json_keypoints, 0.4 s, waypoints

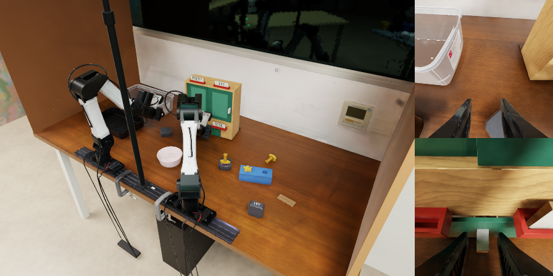R 477 3 35, 83 11 -55, 14 -99 1, 36. L 381 238 109, 83 12 -55, 14 -99 0, 34. Camera -598 -742 901, 67 47 -57, 57 -82 -1
{"right": {"points": [377.6, -10.2, 101.1, 472.9, 30.3, 34.3, 480.5, -25.2, 35.0]}, "left": {"points": [281.2, 224.3, 174.8, 384.6, 211.6, 109.3, 377.2, 264.9, 109.4]}}

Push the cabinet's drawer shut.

{"right": {"points": [382.0, -10.1, 109.0, 477.4, 30.8, 42.5, 484.9, -24.4, 42.8]}, "left": {"points": [281.0, 224.4, 175.2, 383.9, 211.8, 108.9, 376.6, 265.4, 109.5]}}
